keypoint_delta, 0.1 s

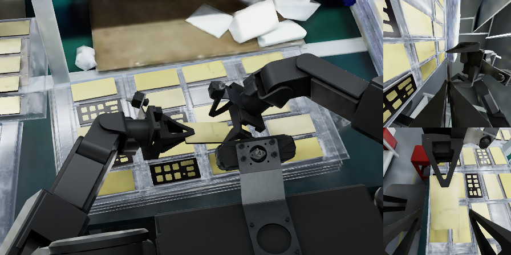R 55 1064 843, -65 75 -12, -17 1 98, 94. L -8 1056 830, 94 26 21, 25 -97 5, 4. Camera 1170, 0 78 62, 100 0 0

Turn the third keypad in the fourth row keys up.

R497496501507505494502504502 L501499500500505493500494509
